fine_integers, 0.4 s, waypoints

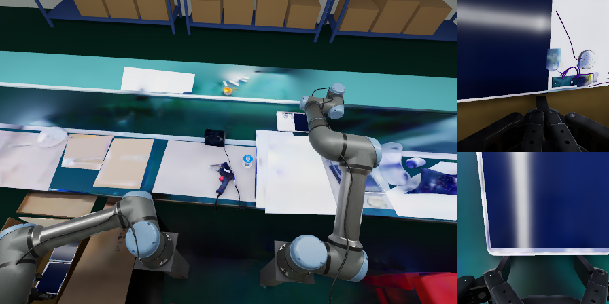R 829 -540 -3, 4 2 -100, 100 1 4, 80. L -208 931 -400, 0 -32 -95, 4 -95 32, 0. Camera -186 -10 1079, 57 2 -82, 7 -100 2
82893,-54029,-310,21945,22210,691,7961,-20819,93065,-40036,28120,501,-34,0

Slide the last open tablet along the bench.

82788,-51140,-244,21954,22194,695,7960,-20583,93061,-39293,28121,436,42,0
